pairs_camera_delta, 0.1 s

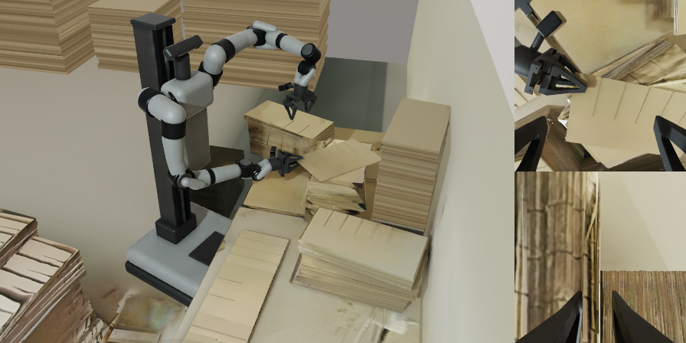R 179 -48 2070, 96 -15 23, 1 -83 -56, 24. L 174 -238 2020, 0 83 56, 74 -38 55, 89. Camera 1361, 0 -83 -56

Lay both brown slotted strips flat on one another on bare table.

R: position x=+8 y=+0 z=-4 rotation rx=+0.2 ry=+0.4 rz=-0.5 grip=+1 | L: rotation rx=-0.1 ry=+0.0 rz=+0.0 grip=+1
